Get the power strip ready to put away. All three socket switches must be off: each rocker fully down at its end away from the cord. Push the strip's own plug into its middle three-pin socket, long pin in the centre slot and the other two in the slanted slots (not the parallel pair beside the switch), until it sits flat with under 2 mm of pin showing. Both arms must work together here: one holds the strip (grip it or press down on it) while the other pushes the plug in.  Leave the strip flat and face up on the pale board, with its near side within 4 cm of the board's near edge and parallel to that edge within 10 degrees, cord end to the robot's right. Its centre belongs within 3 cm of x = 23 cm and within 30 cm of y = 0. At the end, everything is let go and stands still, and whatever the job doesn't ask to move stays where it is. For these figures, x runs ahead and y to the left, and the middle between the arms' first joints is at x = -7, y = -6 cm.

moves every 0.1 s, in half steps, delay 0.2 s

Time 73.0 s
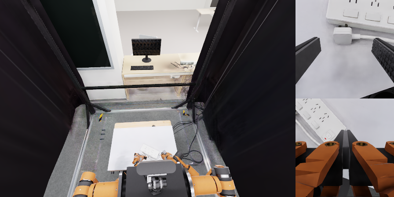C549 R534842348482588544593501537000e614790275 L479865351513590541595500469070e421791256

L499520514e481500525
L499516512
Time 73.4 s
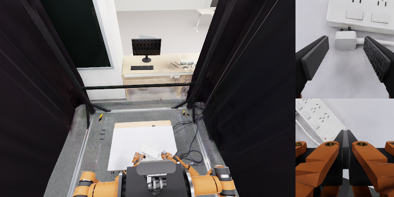C549 R534842348482588544593501537000e614790275 L479869354514590541594501467053e418792260

L502504502
L500502502500500500460
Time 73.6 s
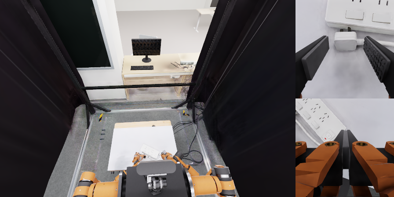C549 R534842348482588544593501537000e614790275 L479870354514590541594501466052e418792261

L500500500500500500460
L500500500500500500460
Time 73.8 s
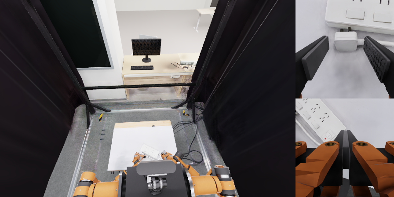C549 R534842348482588544593501537000e614790275 L479871355514590541594501466041e418792261

L500500500500500500467
L500500500500500500467
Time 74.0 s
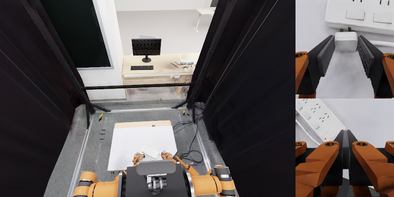C549 R534842348482588544593501537000e614790275 L479871355514590541594501466034e418792261

L500500500500500500467
hold
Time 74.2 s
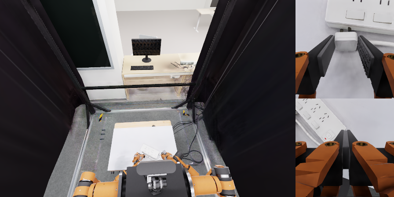C549 R534842348482588544593501537000e614790275 L479871355514590541594501466034e418792261

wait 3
L500492498496496498490
L500482496494490496490
L500466494486480493490
L502452494481472489490
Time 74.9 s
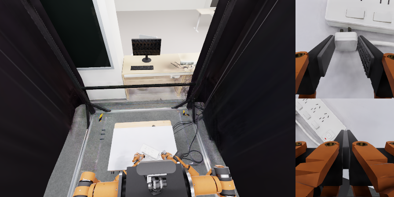C549 R534842348482588544593501537000e614790275 L479869354514591539595499470034e419791261

L512452501477466487490e530494536
L520458507475462485490e531492552
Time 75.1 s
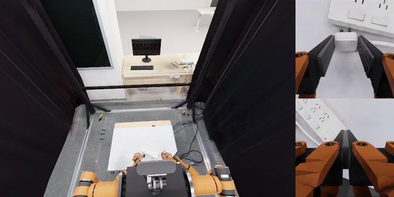C549 R534842348482588544593501537000e614790275 L479866353513593535597495477034e421791262

L529462520475462485490
L539468524473460484490
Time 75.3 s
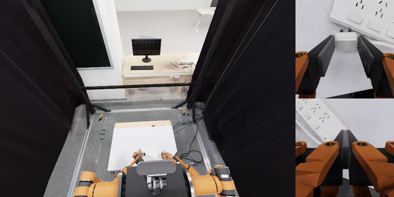C549 R534842348482588544593501537000e614790275 L481860353514595527599487495034e427790268

R493510510500494500500 L545472527473458484490e542478574
R489520521500490500500 L545472527473458484490e526476580
